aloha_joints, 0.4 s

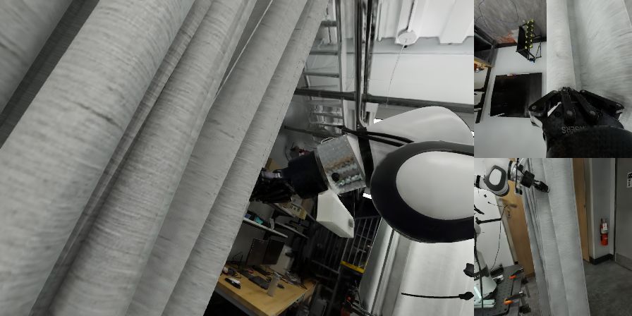R joints -4 -48 13 -158 4 167 7, 481 67 502, 82 -1 -57, 0 100 -1, 4. Camera 200 439 474, 66 -72 20, -73 -55 41
[-0.064, -0.840, 0.231, -2.760, 0.078, 2.908, 0.114, 0.05]

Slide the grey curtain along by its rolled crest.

[-0.027, -0.781, 0.043, -2.743, 0.072, 2.945, -0.032, 0.00]
